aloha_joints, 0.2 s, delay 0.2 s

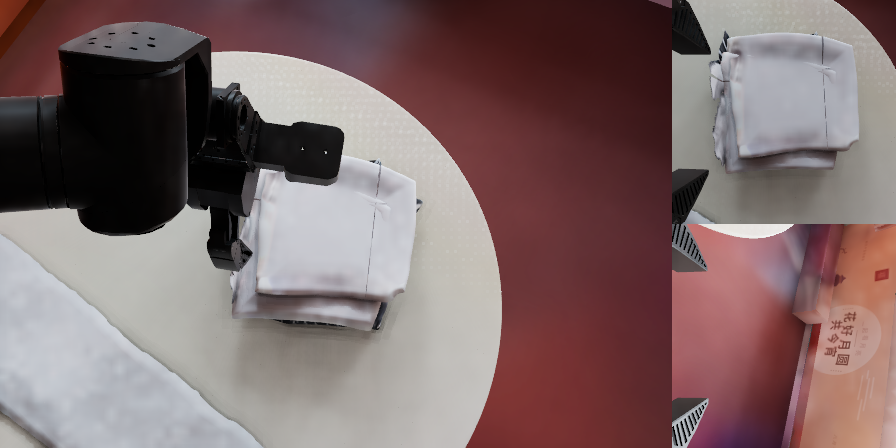R joints 5 -14 -21 -139 12 74 48, 478 -340 176, 77 21 -60, 26 -97 -1, 108. L joints -129 48 -125 -115 54 62 -43, 457 224 233, 14 0 -99, -98 -16 -14, 100. Camera 200 32 957, 35 12 -93, 33 -94 0
[-2.249, 0.840, -2.176, -2.009, 0.951, 1.084, -0.754, 0.93, 0.080, -0.239, -0.363, -2.424, 0.204, 1.298, 0.844, 1.00]

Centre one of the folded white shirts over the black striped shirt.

[-2.275, 0.844, -2.203, -1.986, 0.916, 1.051, -0.806, 1.00, 0.080, -0.239, -0.363, -2.424, 0.204, 1.298, 0.844, 1.00]
